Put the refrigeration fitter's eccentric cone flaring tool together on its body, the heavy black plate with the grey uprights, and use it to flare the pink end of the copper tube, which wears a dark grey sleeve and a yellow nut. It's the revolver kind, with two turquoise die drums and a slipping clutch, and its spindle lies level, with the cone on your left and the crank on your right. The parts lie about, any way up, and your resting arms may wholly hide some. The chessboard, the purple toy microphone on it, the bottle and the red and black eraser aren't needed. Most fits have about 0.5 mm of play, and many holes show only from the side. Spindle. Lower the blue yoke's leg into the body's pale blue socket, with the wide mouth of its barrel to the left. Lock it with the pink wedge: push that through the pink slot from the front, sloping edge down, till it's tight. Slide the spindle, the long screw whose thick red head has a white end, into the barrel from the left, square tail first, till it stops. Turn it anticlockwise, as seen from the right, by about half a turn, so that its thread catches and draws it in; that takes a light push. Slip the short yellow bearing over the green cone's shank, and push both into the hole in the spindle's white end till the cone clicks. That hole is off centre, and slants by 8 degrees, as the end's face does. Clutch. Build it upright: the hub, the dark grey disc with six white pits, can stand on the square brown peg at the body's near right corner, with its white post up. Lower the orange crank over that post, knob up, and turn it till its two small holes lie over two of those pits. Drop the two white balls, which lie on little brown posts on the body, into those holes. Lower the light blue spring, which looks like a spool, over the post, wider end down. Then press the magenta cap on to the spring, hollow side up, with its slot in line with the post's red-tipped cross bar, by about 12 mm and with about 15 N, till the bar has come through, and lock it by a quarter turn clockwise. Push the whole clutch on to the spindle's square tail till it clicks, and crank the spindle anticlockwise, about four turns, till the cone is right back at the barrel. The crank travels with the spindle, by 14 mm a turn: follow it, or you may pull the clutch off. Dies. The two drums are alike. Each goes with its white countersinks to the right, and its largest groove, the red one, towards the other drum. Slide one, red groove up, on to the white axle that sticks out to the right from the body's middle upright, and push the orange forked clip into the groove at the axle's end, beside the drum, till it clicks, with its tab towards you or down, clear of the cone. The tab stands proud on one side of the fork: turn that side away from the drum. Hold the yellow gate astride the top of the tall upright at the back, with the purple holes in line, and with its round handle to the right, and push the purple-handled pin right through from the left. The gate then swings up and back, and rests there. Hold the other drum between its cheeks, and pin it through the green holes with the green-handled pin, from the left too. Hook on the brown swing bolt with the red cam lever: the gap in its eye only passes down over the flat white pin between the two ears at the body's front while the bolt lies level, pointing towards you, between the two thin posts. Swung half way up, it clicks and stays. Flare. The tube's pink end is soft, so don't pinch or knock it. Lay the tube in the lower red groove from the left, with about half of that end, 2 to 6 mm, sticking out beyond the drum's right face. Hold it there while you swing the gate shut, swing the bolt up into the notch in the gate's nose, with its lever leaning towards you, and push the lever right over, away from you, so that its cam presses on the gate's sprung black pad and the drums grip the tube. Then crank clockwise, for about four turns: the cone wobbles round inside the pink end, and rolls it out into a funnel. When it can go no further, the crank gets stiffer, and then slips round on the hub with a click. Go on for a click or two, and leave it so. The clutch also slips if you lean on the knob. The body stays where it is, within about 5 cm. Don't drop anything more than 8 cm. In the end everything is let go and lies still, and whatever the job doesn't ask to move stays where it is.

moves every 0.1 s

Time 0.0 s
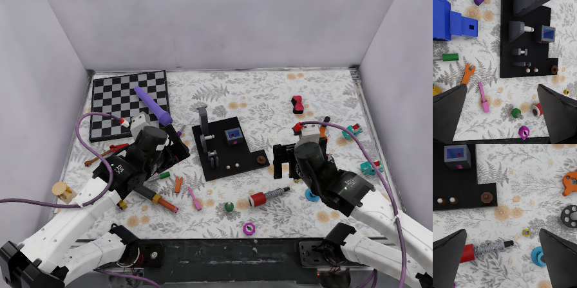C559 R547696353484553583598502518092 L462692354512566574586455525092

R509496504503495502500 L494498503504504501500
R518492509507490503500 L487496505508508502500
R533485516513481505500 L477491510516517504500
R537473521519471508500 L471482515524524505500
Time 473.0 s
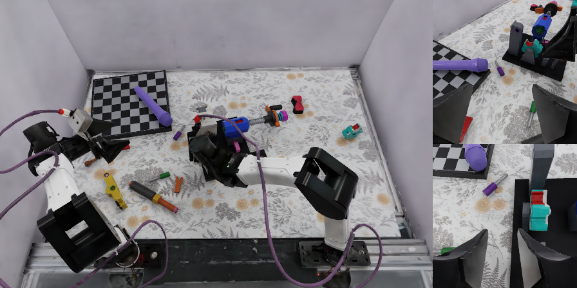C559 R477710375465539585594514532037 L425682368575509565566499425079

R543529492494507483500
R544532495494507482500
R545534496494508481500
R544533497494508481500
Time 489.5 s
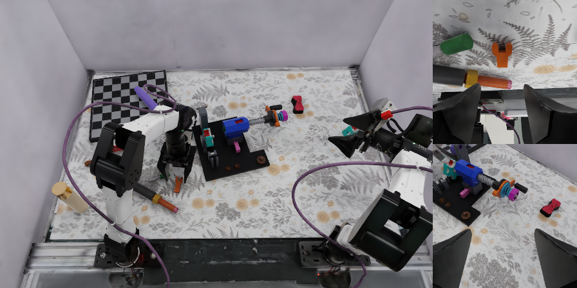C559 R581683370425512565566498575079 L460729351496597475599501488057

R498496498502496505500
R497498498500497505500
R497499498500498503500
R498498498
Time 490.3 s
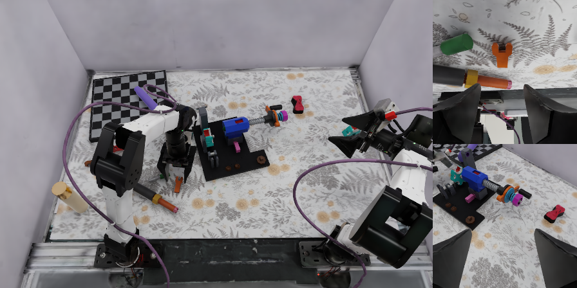C559 R581682369423507563563501578079 L460729351496597475599501488057

hold
hold
hold
hold
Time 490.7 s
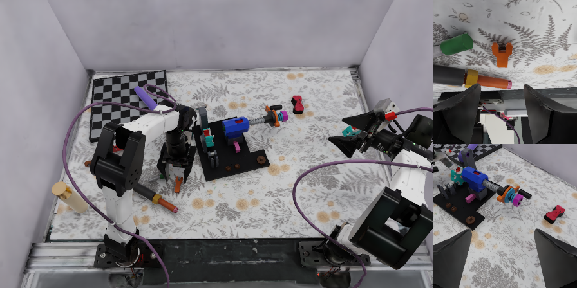C559 R581682369423507563563500578079 L460729351496597475599501488057

R501501501
R501501501
L499509505500500501490
L499516508500500501490
L499516509501500501493
L500515511
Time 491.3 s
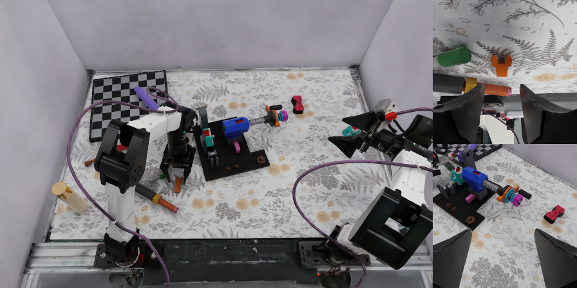C559 R581682369423507563563500578079 L461733352496596473599501488047

L500511511
L500511511
L499511510
L499509510
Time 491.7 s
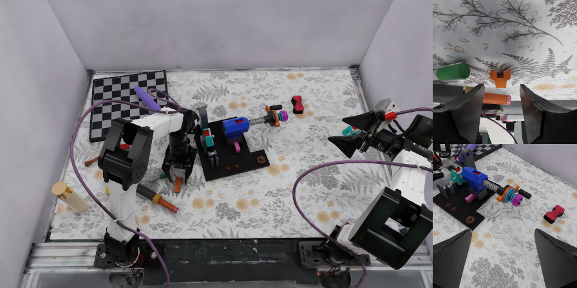C559 R581682369423507563563500577079 L461737353495596474599502488047

L499507511
L499506512
L499506513
L499503512
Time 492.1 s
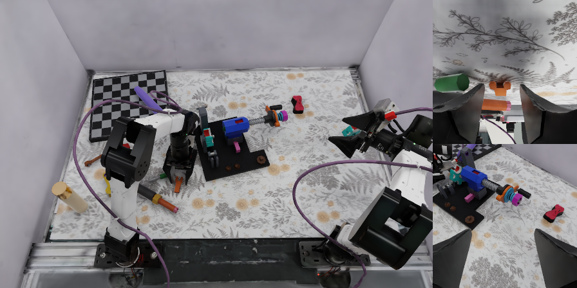C559 R581682369423508563564500577079 L461740353495596473599502488047

L500500512
L500497511503500499500
L500496511503500499500
L499497510
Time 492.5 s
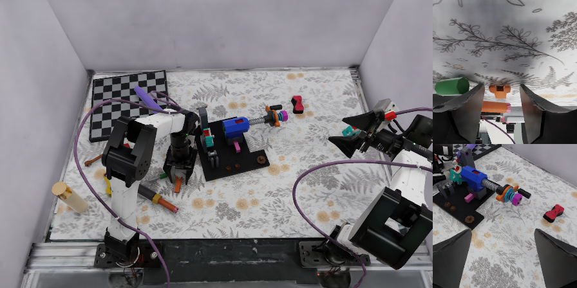C559 R581682369423508563564500577079 L461740354495596473599502488047

L499497510
L499497508
L499498505
hold
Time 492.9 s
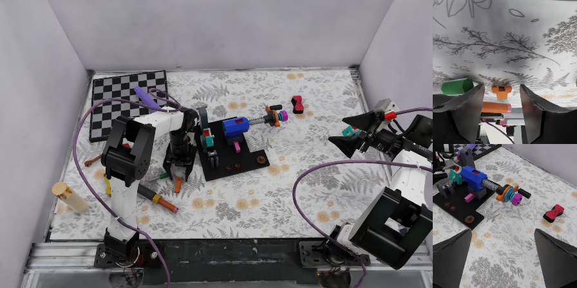C559 R581682369423508563564500577079 L461740357496597475599501488047

hold
hold
L500500499500500500464
L500500499500500500464
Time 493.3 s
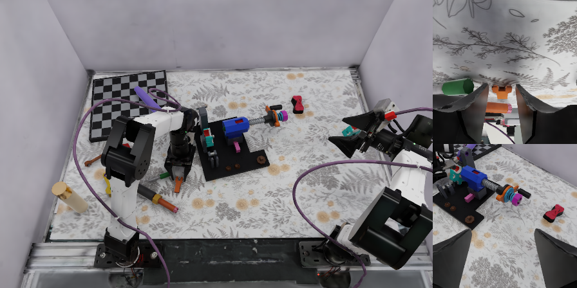C559 R581682369423508563564500577079 L461740357496597475599501488030

L500500499500500500475
L500500499500500500488
L500500499500500500488
L500500499500500500488
L500492499
L500484499
L500471498
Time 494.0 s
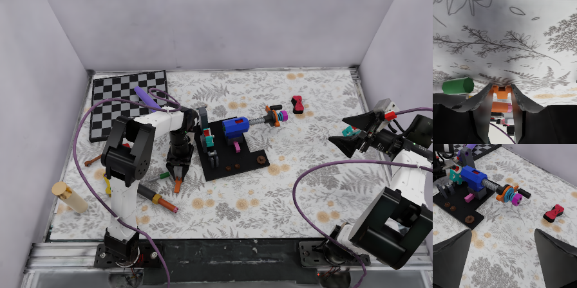C559 R581682369423508563564500577079 L461740356496597475599501488024

L500459499
L500454499
L500452498
L499462496
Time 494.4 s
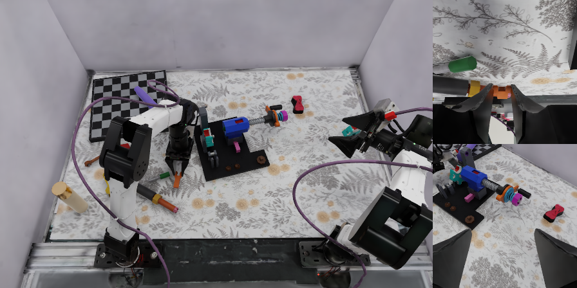C559 R581682369423508563564500577079 L462731358495597475599502488024

L498473495
L498482494
L499486496
L500487498
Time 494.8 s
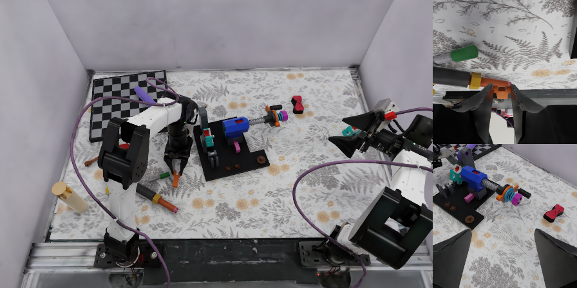C559 R581682369423508563564500577079 L461728357495596473599502488024

L500487499
L500488499
L501491500
L501495500
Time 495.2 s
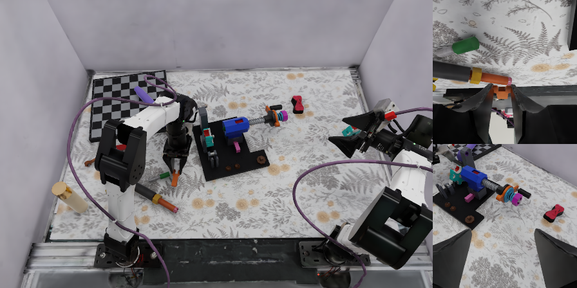C559 R581682369423508563564500577079 L461725356496597475599501488024

hold
L501502501
L501502501
L501502501
L501502500
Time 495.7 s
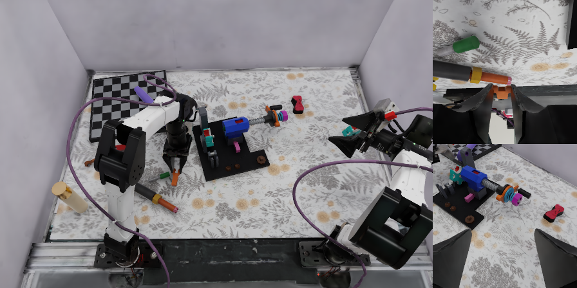C559 R581682369423508563564500577079 L461724356496597476599501488024

L500503500
L500503500
L500503500
L500503500
L500503500
R498500499499499499500 L505492501500498497490
R495500499498499499500 L511482502502496494490
R489500496493498495500 L522463505505493487490
R482501493489498492500 L532447506507490481490
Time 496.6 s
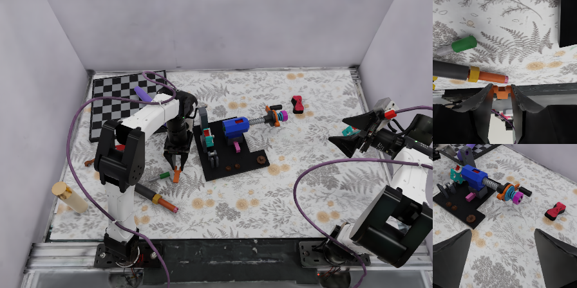C559 R580681369423511563564502577079 L464721359500598478599498490024

R468502488483498485494 L542433506508488473490
R457506481477500481494 L548425506509487469490
R452508476477505479491 L554427504507488464490
R455504476480510478495 L559431503506489462490
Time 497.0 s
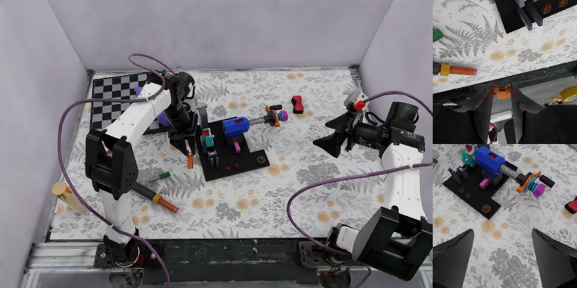C559 R566682365424534555560504580072 L476702362527596491596472498024

R463504480485516482493 L564439504504492458490
R468507485487520485495 L568443508504494455490
R473509490492524490493 L569452513505497454490
R476510494495526493500 L570458514506500454490
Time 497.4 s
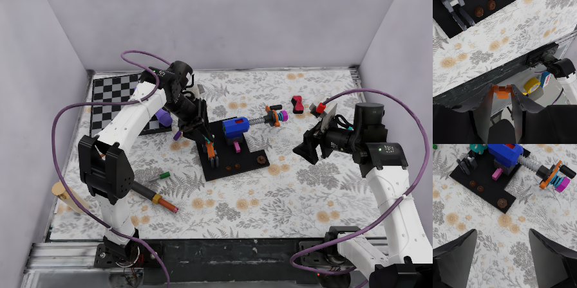C559 R552681358433549555565502576065 L489691365555584496584445504024

R478509496499528498494 L558471509504502461490
R480503500503528501500 L546479506503504468490
R480500502507529506494 L530481505503503477490
R479496504509529509500 L520481503504503484490
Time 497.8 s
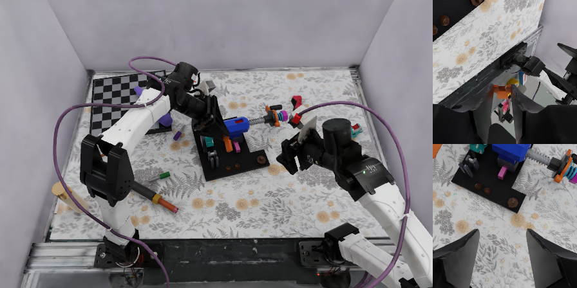C559 R540684351444552565576502565058 L502687368576565498565424502024

R478494504511529514500 L514484500503503488490
R476491505512529518500 L510487497502503491490
R475489505512530524500 L508489496501503492490
R472486504513530529500 L508490495501503493490
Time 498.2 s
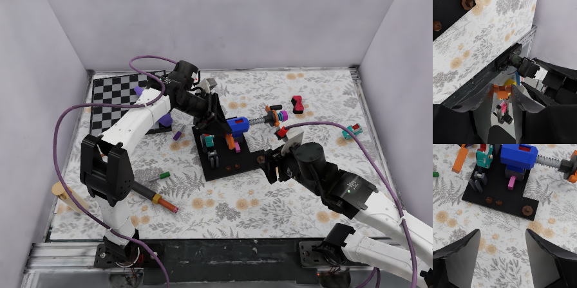C559 R529686347450542576585507552057 L504686369578562499562422501024

R470483503512530536500 L506491495501502494490
R468482501511530541500 L504493496501502496490
R471481502508528544500 L502494497501501497490
R473481502506526544500 L500495499
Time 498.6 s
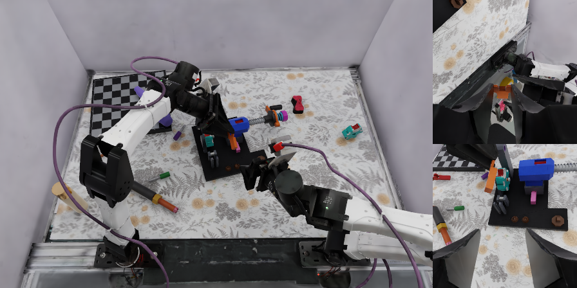C559 R517686344454525585588526540057 L505684368581559497559419500024

R482479503505522540500 L499497500
R489479503504519535500
R499480504503514526500 L499502501
R504484504502511518500 L499502501
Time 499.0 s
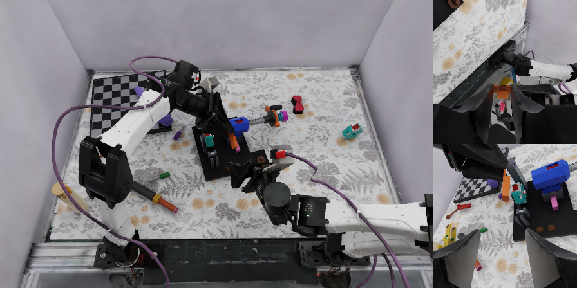C559 R510684344463510592582551528057 L505683367582558498558418499024

R507491503502507511500 L499502501
R507496501501505506500 L499502501
R506499500501504503500 L499502501
R506501500501504502500 L499502501
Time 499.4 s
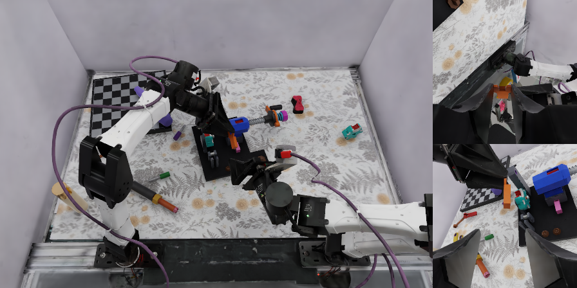C559 R510682344465508593579555525057 L505683367582558498558418499024

R505501500501503501500 L499502501
R504501500 L499502500
R502500500 L499502500
L499502500
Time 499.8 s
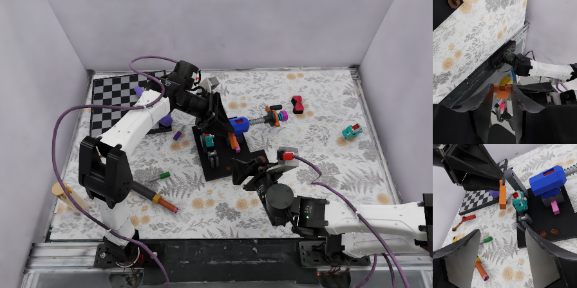C559 R511682345468506594579556523057 L505683367582558497558418499024

L500502500
L500502500
hold
R497500509499500499477 L499502501
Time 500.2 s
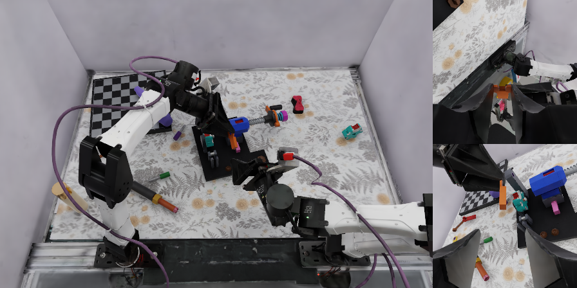C559 R511682344468506594579556523054 L505683367582558497558418499024

R495500517499500498477 L499502501
R494500519499500498484
R492497520
R488491517
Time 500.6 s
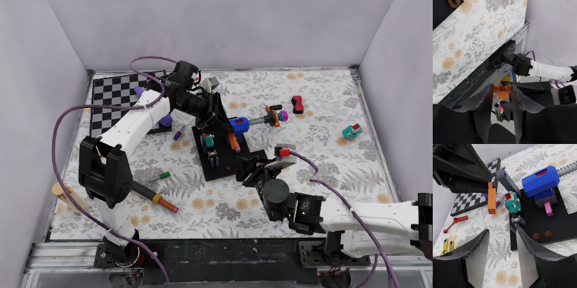C559 R512685349470509595582554520034 L505683367582558497558418499024

R487487517501498502500
R488487513501498502500
R489487512501498502500
R490487511502498502500
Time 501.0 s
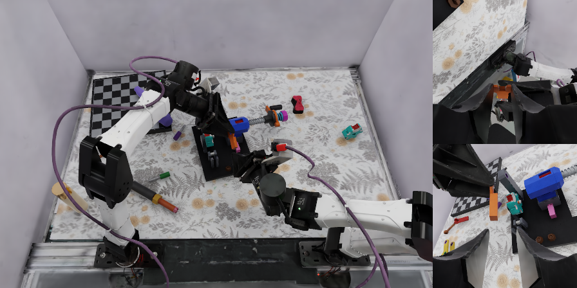C559 R510685351469510595581554521034 L505683367582558497558418499024

R491487513502498502500
R491488514502498502500
R490487514502498502500
R490486511502498502500
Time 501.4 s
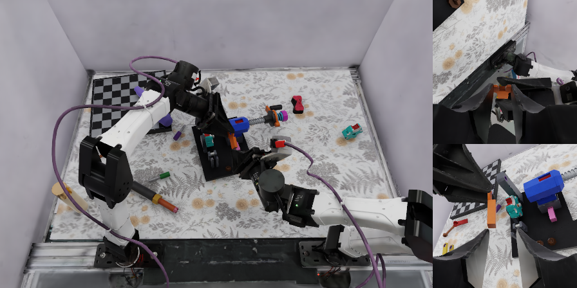C559 R510686354470510595581554520034 L505683367581558498558419499024

R491486508502498502500
R493486506
R494486506
R494487506
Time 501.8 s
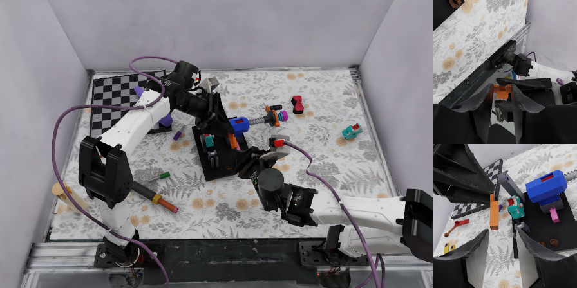C559 R509685355469509595581555521034 L505683367581558498558419499024

R495487506
R495489505
R497493503
R498498501
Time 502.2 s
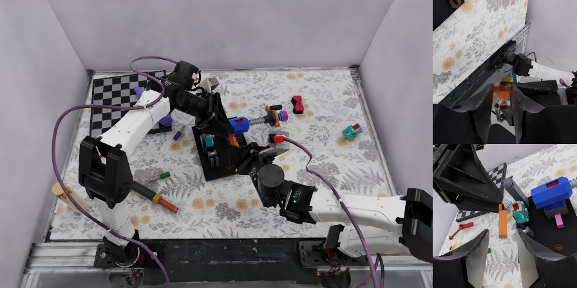C559 R508682356468507595580556522034 L505683367581558498558419499024

hold
hold
hold
hold
R500500500500500500466
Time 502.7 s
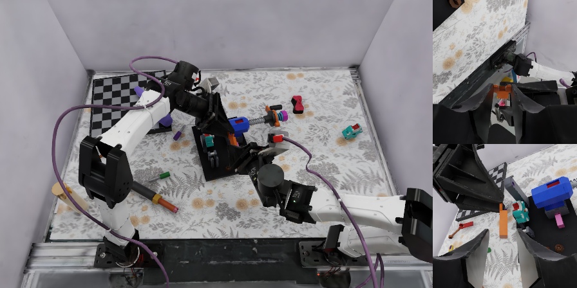C559 R508682356468507594580555523034 L505683367581558498558419499024

R501500500500500500466
R500500500500500500478
R500500500500500500492
R500500500500500500492
R500500500500500500492
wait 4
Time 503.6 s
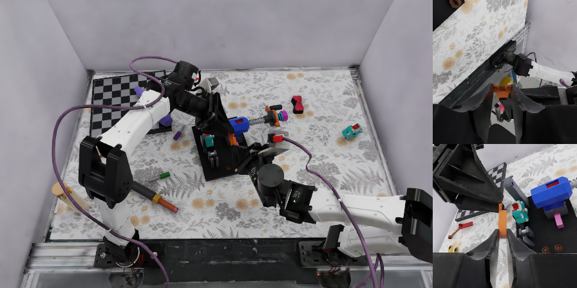C559 R508682356468508595580555523009 L505683367581558498558419499024

L500500500500500500524
L500500500500500500524
L500500500500500500520
hold
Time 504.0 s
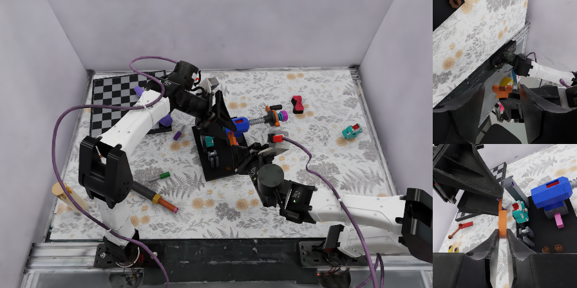C559 R508682356468508594580555523009 L505683367581558498558419499047

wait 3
L494496501
L487492502
L480486502
L475480502
